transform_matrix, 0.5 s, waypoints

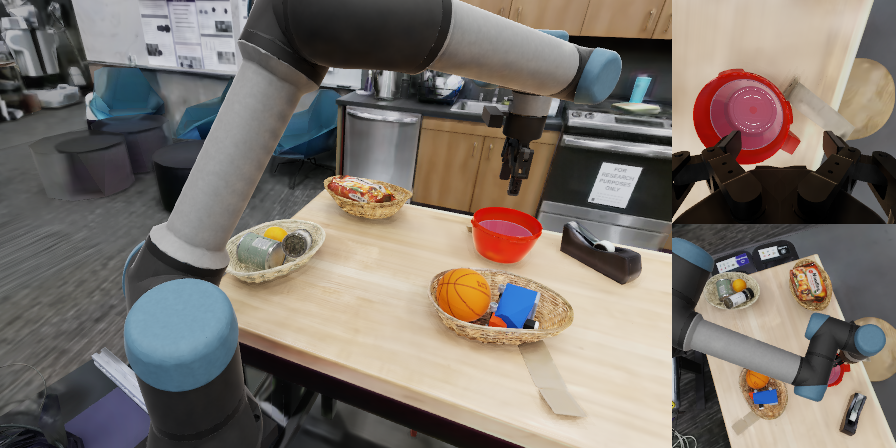R 688 -210 143, -1 1 -100, 92 38 -1, 85. Camera -182 -321 467, 74 48 -48, 55 -84 2
matrix: -0.384 0.923 -0.010 0.688 0.923 0.384 0.008 -0.210 0.011 -0.006 -1.000 0.143; gripper: 0.085

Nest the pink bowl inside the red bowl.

matrix: -0.384 0.923 -0.001 0.689 0.923 0.384 0.004 -0.210 0.004 0.001 -1.000 0.174
